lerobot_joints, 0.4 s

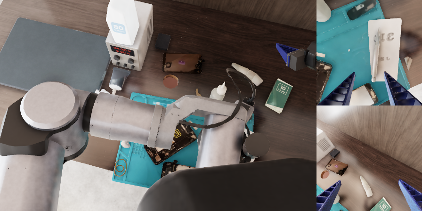R joints -17 -46 -28 -131 -60 91 -81, 435 -314 243, 77 24 -60, 26 -96 -5, 103. L joints -89 16 -77 -103 67 75 19, 238 -149 60, 11 -28 -95, -63 -76 15, 54. Camera 131 32 777, 33 -4 -94, -11 -99 0
{"right_j1.pos": -17.4, "right_j2.pos": -45.7, "right_j3.pos": -28.0, "right_j4.pos": -131.1, "right_j5.pos": -60.5, "right_j6.pos": 91.2, "right_j7.pos": -81.1, "right_grip.pos": 100, "left_j1.pos": -88.7, "left_j2.pos": 16.3, "left_j3.pos": -76.9, "left_j4.pos": -103.3, "left_j5.pos": 67.2, "left_j6.pos": 74.8, "left_j7.pos": 19.2, "left_grip.pos": 52}

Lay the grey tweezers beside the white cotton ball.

{"right_j1.pos": -17.4, "right_j2.pos": -45.7, "right_j3.pos": -28.0, "right_j4.pos": -131.1, "right_j5.pos": -60.5, "right_j6.pos": 91.2, "right_j7.pos": -81.1, "right_grip.pos": 100, "left_j1.pos": -89.6, "left_j2.pos": 10.9, "left_j3.pos": -78.4, "left_j4.pos": -95.6, "left_j5.pos": 67.0, "left_j6.pos": 71.9, "left_j7.pos": 26.8, "left_grip.pos": 53}
